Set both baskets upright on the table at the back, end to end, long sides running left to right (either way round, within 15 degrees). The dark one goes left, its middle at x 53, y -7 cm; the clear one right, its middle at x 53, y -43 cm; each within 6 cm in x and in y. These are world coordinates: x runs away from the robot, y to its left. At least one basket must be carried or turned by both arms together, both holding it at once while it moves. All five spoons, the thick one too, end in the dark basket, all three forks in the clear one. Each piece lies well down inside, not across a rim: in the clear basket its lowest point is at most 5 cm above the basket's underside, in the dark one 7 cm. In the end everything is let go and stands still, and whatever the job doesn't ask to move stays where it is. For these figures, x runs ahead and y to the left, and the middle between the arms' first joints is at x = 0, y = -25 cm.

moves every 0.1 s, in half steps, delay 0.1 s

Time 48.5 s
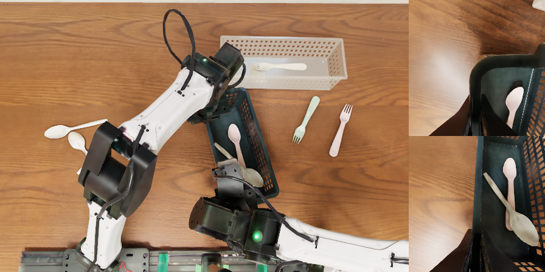C572 R510699287482576563596500528009 L499703331499600510596498527007

R444484552512440489492 L347474512509438500494
R453488576514436488492 L352478523511434499494
R458490585514434488492 L358480524509432500494
R458490597514432488492 L363480526507430501494
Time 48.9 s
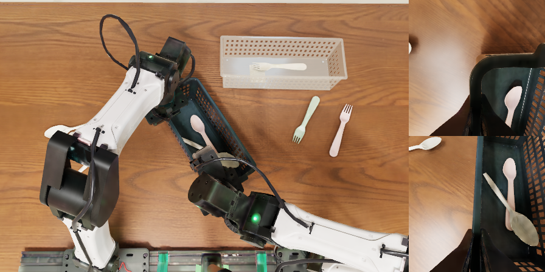C572 R499699294461575554582502557009 L474702332495599509583499556007

R454488602512430489492 L365478525508430502494
R450488611513428490492 L370478525508428502494
R451488617513428495492 L374478525507428505494
R453488629512430498492 L391478534507430505494
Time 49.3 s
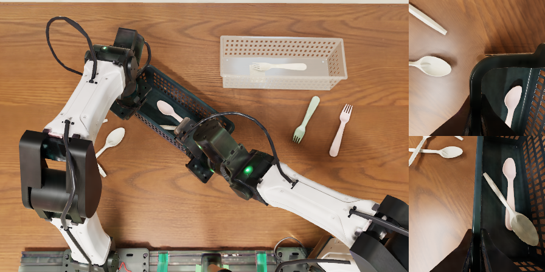C572 R490699310445575537556501583009 L453702336493599508557498582007

R460488642512432498492 L407478547506432506494
R470488652513438499492 L431480561507438505494
R480488658515442503492 L449478572507442505494
R494488657518448504492 L470478581508450507494
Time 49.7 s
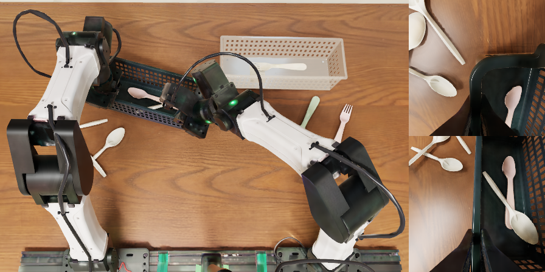C572 R483699331436576514525504597009 L439702343489599503524500597007

R502488655518454504492 L484480587510456506494
R507506622519466505492 L493498570510466506494
R506520593520474507492 L496514555510476506494
R508530555516484505492 L499524531507484505494
